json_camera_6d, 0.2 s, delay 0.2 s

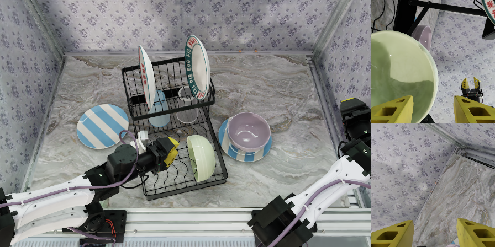R 456 -41 777, 10 -64 76, 46 70 54, 38. L -33 77 850, 80 -35 49, 12 -71 -70, 34. Camera 947, -1 -51 -86
{"right": {"position": [0.456, -0.041, 0.777], "rotation": [0.880, -0.297, -0.370, 0.464, 0.704, 0.538], "gripper": 0.038}, "left": {"position": [-0.033, 0.077, 0.850], "rotation": [-0.588, -0.617, 0.523, 0.119, -0.705, -0.699], "gripper": 0.034}}

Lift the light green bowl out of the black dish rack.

{"right": {"position": [0.456, -0.041, 0.777], "rotation": [0.881, -0.298, -0.369, 0.463, 0.705, 0.538], "gripper": 0.038}, "left": {"position": [-0.035, 0.074, 0.869], "rotation": [-0.547, -0.498, 0.673, -0.048, -0.783, -0.620], "gripper": 0.035}}
